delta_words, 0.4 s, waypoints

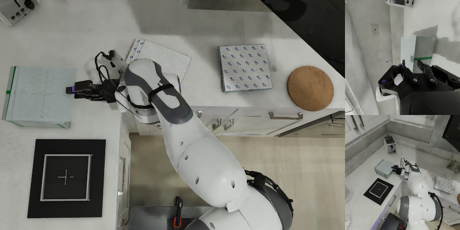R -261 867 277, -97 25 1, 25 97 0, 46. Camera 990, 6 97 23, 100 -6 0

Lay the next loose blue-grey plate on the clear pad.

R down 1 tipaway 0 close 40
